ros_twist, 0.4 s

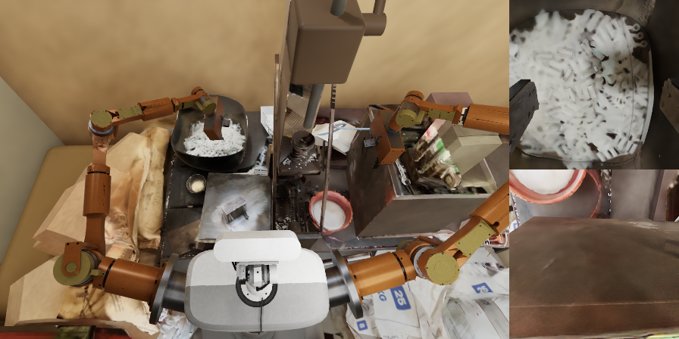R 410 -426 423, 3 3 -100, 100 -1 2, 84. L 655 127 255, 15 -22 -97, -98 9 -17, 58. Camera -152 13 1286, 51 -2 -86, -3 -100 1

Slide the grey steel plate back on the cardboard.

right_twist: {linear: {x: 0.000, y: 0.000, z: 0.000}, angular: {x: 0.00, y: 0.00, z: 0.00}}
right_gripper: {position: 0.084}
left_twist: {linear: {x: -0.154, y: -0.208, z: -0.053}, angular: {x: -0.22, y: 0.34, z: -0.05}}
left_gripper: {position: 0.058}
